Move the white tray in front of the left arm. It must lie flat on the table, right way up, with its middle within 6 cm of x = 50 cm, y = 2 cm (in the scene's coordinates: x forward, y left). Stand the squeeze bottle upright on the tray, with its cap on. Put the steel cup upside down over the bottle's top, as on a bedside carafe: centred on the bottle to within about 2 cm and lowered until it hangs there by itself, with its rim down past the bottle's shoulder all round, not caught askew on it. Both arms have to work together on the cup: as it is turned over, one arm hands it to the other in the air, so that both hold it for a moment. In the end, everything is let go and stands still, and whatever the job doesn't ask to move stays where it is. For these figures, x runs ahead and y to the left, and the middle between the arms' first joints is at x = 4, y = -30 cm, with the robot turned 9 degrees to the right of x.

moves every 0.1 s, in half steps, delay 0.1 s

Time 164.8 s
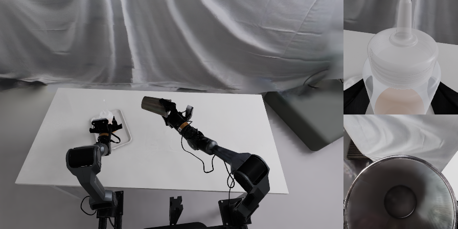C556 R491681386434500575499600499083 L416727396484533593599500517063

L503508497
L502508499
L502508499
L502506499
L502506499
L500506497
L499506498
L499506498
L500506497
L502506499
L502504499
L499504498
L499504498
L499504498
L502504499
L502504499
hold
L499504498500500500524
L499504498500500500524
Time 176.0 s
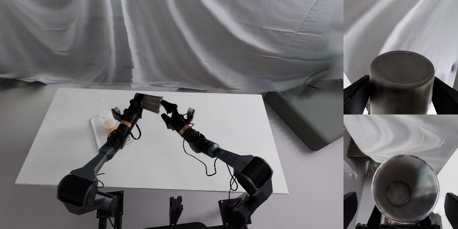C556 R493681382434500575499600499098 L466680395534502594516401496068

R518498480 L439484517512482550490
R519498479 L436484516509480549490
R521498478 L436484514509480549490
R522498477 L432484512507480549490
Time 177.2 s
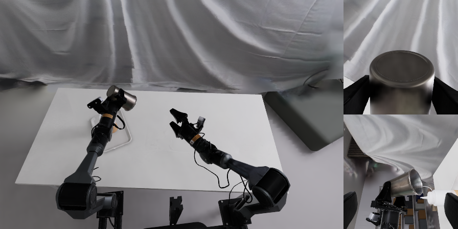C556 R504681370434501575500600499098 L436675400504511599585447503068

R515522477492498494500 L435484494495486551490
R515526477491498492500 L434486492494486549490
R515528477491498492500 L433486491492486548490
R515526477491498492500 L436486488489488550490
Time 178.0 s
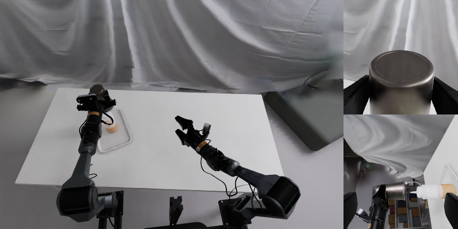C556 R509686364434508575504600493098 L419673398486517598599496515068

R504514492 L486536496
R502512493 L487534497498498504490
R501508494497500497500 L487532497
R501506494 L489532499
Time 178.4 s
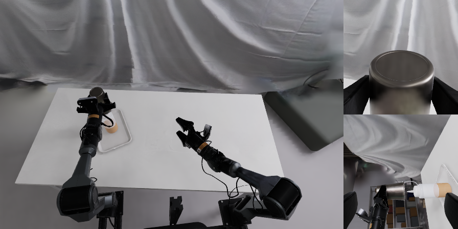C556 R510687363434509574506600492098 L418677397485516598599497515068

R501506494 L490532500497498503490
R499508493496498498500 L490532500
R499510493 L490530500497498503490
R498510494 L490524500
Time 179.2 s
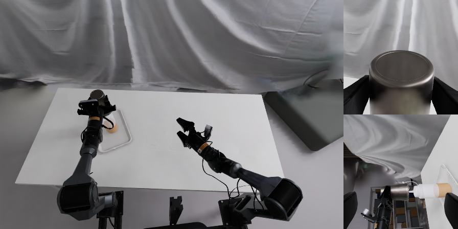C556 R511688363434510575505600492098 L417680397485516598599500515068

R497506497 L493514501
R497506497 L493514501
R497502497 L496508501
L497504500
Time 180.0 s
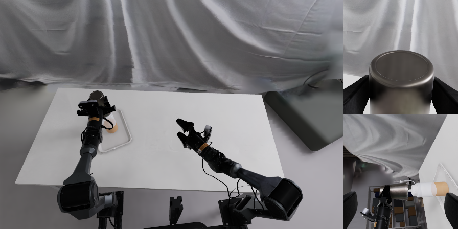C556 R511688362434511574506599491098 L416682397484517597599499516068

L502552496
L502570496
L502568499
L503556500
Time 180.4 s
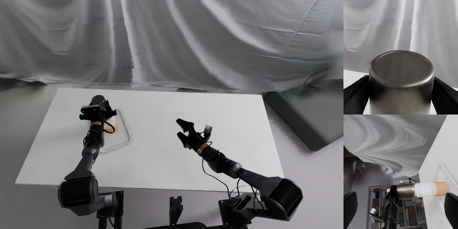C556 R511688362434511574506599491098 L416693396484517597599499516068

L501532502
L501528502
L502532499
L502532499
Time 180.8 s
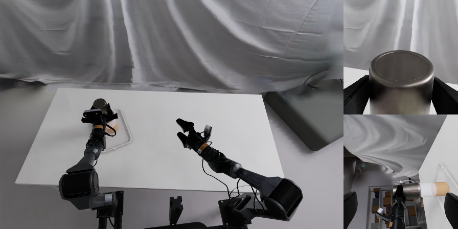C556 R511688362434511574507599491098 L416697396484515598599499516068

L503530500
L503530500
L503530500
L504528499
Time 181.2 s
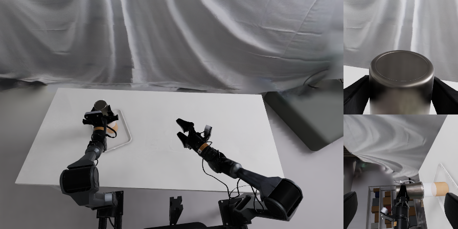C556 R511688362434511574507599491098 L415700396484514598599500516068

L504526499
L503524497
L503520497
L503518497
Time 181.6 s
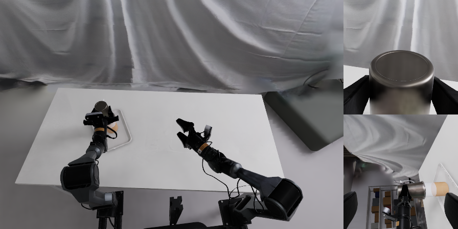C556 R511688362434511574507599491098 L415702396484513598599500516068

L503518497
L503518497
L503516497
L503514497
L504514499
L504514499
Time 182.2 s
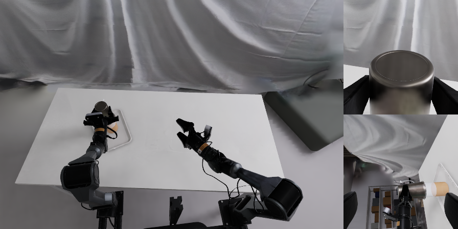C556 R511688362434511574507599491098 L415702396484513598599499517068

L504512499
L503510497
L502510499
L502510499
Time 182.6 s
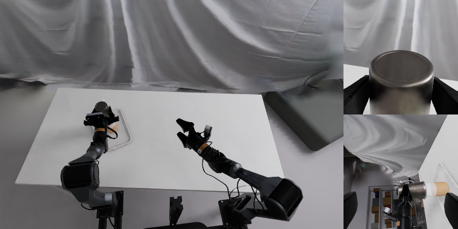C556 R511688362434511574507599491098 L416703396484514598599500517068

L502508499
L502506499
L502506499
L502506499
L502504499
hold
L500502500500502500522
L500502500500502500522
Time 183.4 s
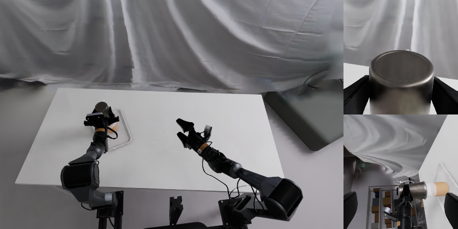C556 R511688362434511574507599491098 L416704396484515598599499517070

L500502500500500500517
L497480505507500502500
L495468507513500503500
L497470505511500504500
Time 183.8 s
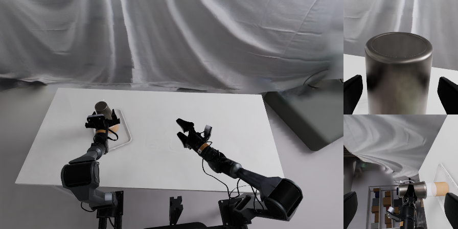C556 R511688362434511574507599491098 L416708395485520597599499516087

L497472505510500502500
L498470501507500502512
L500466497506500501512
L502442480504500502507
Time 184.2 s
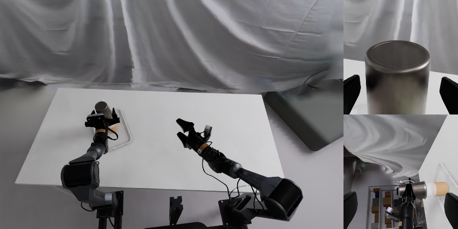C556 R511688362434511574507599491098 L416704395485516598599499516098

L505422465
L507410448
L506408438
L506428444
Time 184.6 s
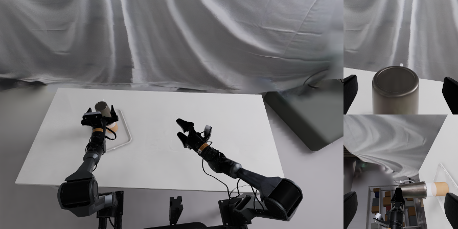C556 R511688362434511574507599491098 L418692390485514598599500515099

L502448452
L500474472
L499490486
L498496494
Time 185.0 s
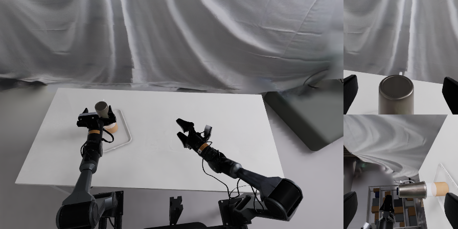C556 R511688362434511574507599491098 L419684383485515598599500515099

L496496495
L497496497
L497494497
L497496497
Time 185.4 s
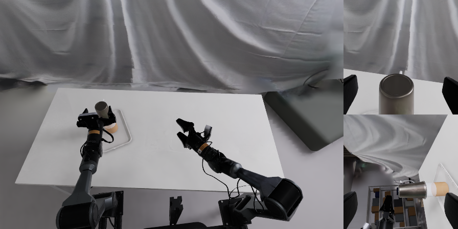C556 R511688362434511574507599491098 L419684383485515598599500515099

L497498497
hold
hold
hold
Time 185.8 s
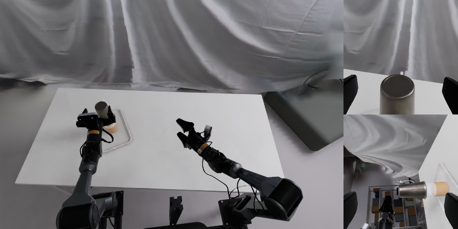C556 R511688362434511574507599491098 L418683383485515598599500515099

hold
hold
hold
hold
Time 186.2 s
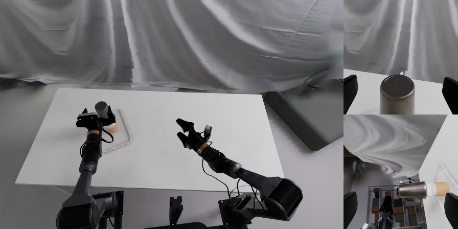C556 R511688362434511574507599491098 L418683383485515598599500515099

hold
hold
hold
hold
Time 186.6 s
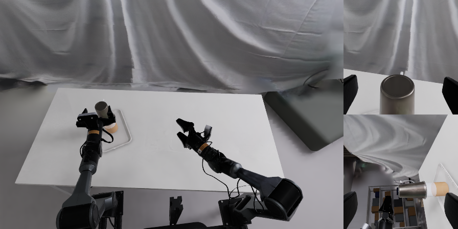C556 R511688362434511574507599491098 L418683383485515598599500515099

hold
hold
hold
hold
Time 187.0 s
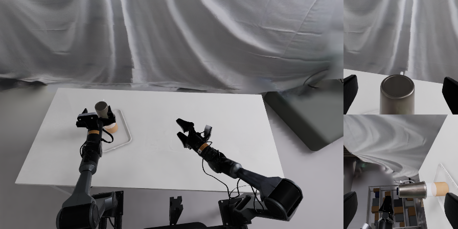C556 R511688362434511574507599491098 L418683383485515598599500515099

done
